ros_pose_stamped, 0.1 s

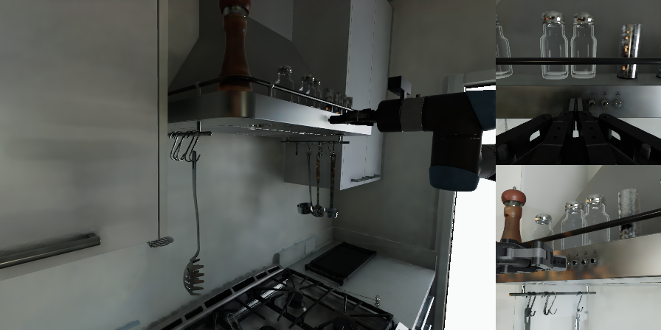R 551 30 776, 100 0 0, 0 -100 0, 1. Camera 259 664 701, 70 -71 -8, -71 -71 2
pose: {position: {x: 0.5509, y: 0.0297, z: 0.7759}, orientation: {x: 0.708, y: -0.002, z: 0.706, w: 0.001}}
gripper: {position: 0.0011}

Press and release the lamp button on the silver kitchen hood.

pose: {position: {x: 0.5539, y: 0.0295, z: 0.7769}, orientation: {x: 0.707, y: -0.001, z: 0.707, w: 0.001}}
gripper: {position: 0.0004}
